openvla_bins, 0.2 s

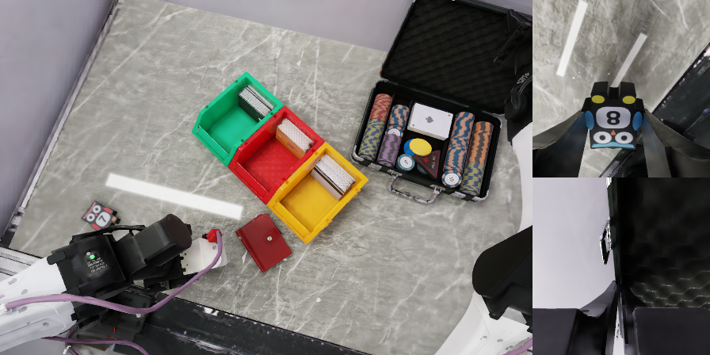R 462 -293 639, 34 -80 49, -9 49 87, 5. L -184 166 683, 31 20 93, 21 94 -27, 53. Camera 766, 0 -27 -96

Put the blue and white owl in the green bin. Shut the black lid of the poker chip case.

126 133 126 133 130 127 0 128 125 118 128 127 128 39
